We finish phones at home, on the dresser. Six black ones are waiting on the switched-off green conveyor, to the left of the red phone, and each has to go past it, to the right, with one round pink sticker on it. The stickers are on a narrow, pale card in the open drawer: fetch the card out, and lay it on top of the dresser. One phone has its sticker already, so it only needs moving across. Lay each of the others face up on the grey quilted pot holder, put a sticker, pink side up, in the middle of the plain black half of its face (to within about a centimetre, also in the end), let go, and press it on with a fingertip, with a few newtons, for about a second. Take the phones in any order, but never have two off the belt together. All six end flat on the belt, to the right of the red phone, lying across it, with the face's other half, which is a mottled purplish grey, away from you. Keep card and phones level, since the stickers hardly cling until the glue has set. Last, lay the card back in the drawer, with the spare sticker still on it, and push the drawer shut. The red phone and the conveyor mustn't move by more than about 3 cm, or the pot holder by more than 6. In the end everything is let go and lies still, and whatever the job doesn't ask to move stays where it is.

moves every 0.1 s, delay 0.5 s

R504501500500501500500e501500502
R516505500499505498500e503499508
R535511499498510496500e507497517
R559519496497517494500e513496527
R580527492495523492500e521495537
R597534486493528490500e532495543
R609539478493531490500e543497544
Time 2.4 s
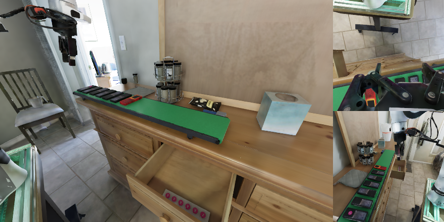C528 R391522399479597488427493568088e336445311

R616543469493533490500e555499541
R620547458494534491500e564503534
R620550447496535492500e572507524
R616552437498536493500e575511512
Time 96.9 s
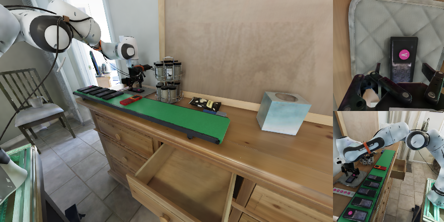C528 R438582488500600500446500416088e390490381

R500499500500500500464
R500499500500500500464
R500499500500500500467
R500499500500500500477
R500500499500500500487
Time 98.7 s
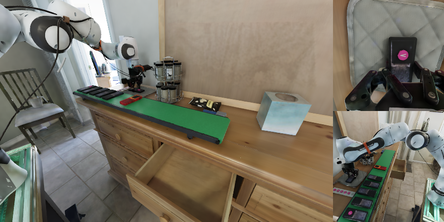C528 R438583488500600499446499416054e390490381

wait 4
R500491500
R500482500
R499466499
R499451499
R497446493501504500490
R495447487501508501490
R492463474501515501490
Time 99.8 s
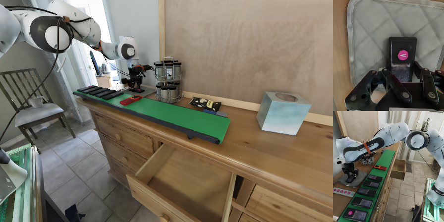C528 R438582488500600499446499416054e390489381

R490478461500521503490
R489491451500525503490
R490497447501527502490
R490499446502528501490
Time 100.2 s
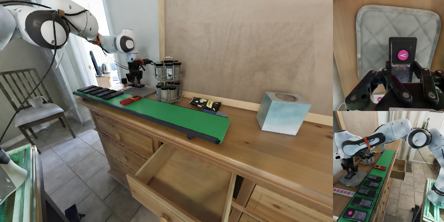C528 R439571487502600499444500417054e389486379

R489499445502528501490
R488497445502528501490
R488496445503528500490
R488496446503529500490
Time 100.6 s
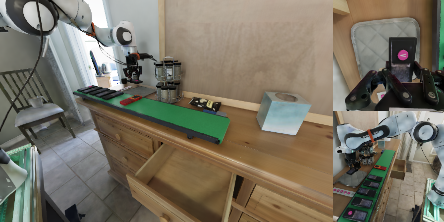C528 R439563478501600498426499433054e387476372

R487496447503529500490
R487496448503529500490
R488496449503528500490
R490496449504528500490
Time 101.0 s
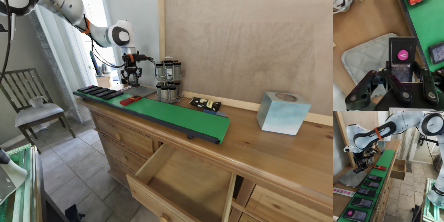C528 R439564465500600497412499453054e384467364

R491496450504528499490
R495496450504528499490
R498496451504528499490
R505496454504527499490
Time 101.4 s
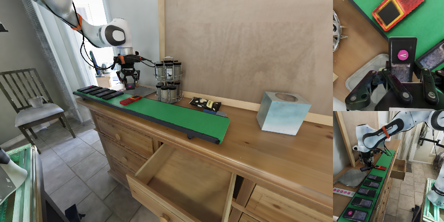C528 R438564449500600496401499484054e378457355

R511496456504526499490
R517497460504523500490
R522497464504520500490
R528498470504517500490
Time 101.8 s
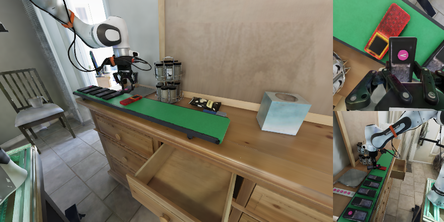C528 R439564434500600496401500512054e373452347

R532498475504515499490
R532499480504513499490
R529501486504511499490
R525502492504509500490
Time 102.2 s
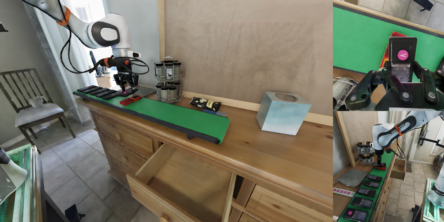C528 R445564420499600496407501536054e371450342

R519507499503506500490
R515511504503504500490
R512514507503503500490
R511513508503503500490
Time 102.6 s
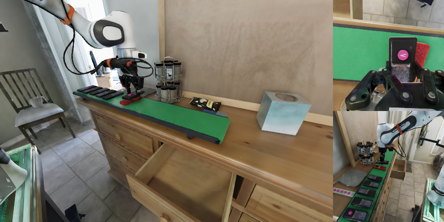C528 R454563411500600497412501548054e372449340

R510510508503502500490
R509508508503501500490
R508507509504501499490
R507508509504501499490
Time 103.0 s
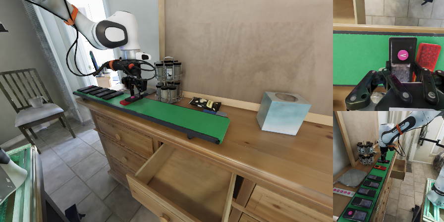C528 R458566408500600497415501552054e374450340

R506509509503501500490
R505508507503501500490
R505505507503501500490
R505502507503501500490
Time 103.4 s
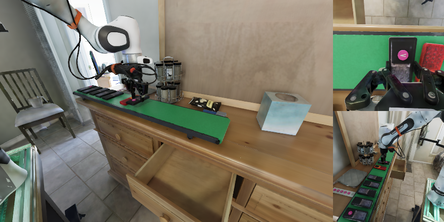C528 R459569407500600497415501553054e375451341

R505501507503501499490
R505500508503501499490
R505500508503501499490
R504500506
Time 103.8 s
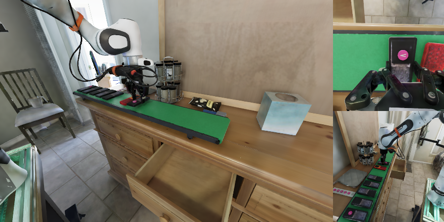C528 R459571408499600497415501553054e376451342

R503501504
R502501503
R501500502
hold
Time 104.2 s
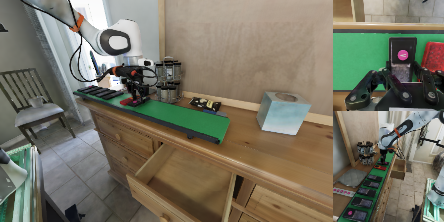C528 R460571409500600498416501554054e377452342

hold
hold
hold
hold
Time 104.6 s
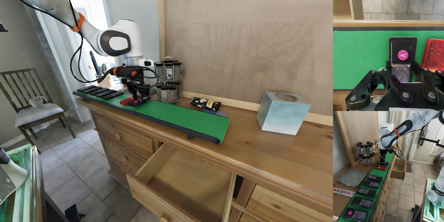C528 R460571409500600499416501555054e377452342

R499502500
R499505501
R500507501
R501508501
R501508501
R501508501
R501505501
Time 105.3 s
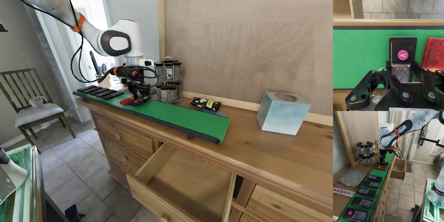C528 R460571410500600500416500555054e377452342

R501503501
hold
hold
R500501500501499500514
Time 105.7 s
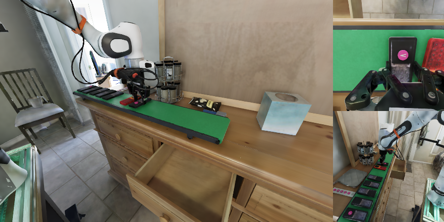C528 R460574410500600499416500555054e378452343

R500501500501499500509
R500501500500499500509
hold
hold
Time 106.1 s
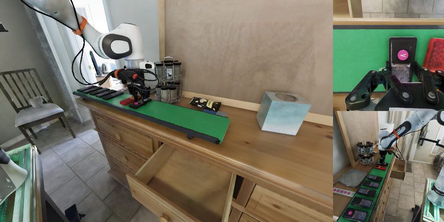C528 R461574410500600499416500555054e378453343

hold
hold
hold
hold
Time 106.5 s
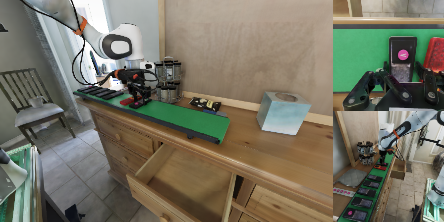C528 R461574410500600500416500554062e379453343

hold
hold
R500492499
R500484499
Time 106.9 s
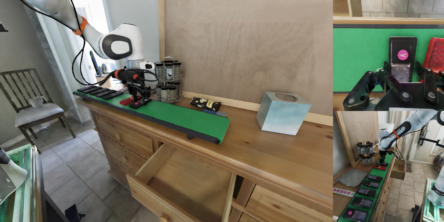C528 R461574410500600500416500554062e378453343

R496472500
R491462501
R478464506
R468470512499501501500
R459481517
R454490519499504502500
R452496519498504502500
R452497517498504501500
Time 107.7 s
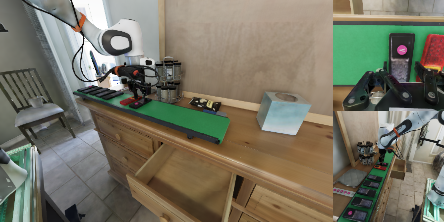C528 R461568412501600501415500553062e376452342

R453497516498504501500
R453496516499505501500
R454495515499505500500
R455495515499505500500
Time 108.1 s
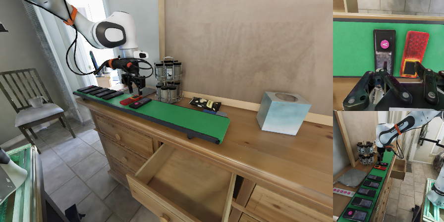C528 R451564420501600501415500552062e372450341

R455495516499505500500
R456496516499504500500
R456496516499504500500
R457496516499504499500
